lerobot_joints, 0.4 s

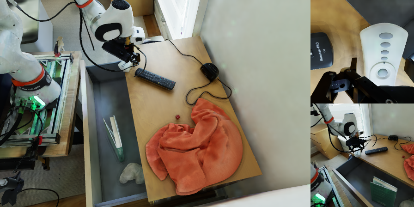R joints 6 14 14 -150 -7 164 -24, 393 165 16, -2 1 -100, -78 63 2, 78. Camera 479 -539 843, 4 47 -88, 100 -6 1
{"j1.pos": 6.3, "j2.pos": 14.2, "j3.pos": 14.1, "j4.pos": -150.0, "j5.pos": -7.5, "j6.pos": 164.4, "j7.pos": -24.4, "grip.pos": 88}

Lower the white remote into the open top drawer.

{"j1.pos": 7.5, "j2.pos": 13.9, "j3.pos": 13.0, "j4.pos": -150.1, "j5.pos": -9.1, "j6.pos": 164.8, "j7.pos": -22.7, "grip.pos": 12}
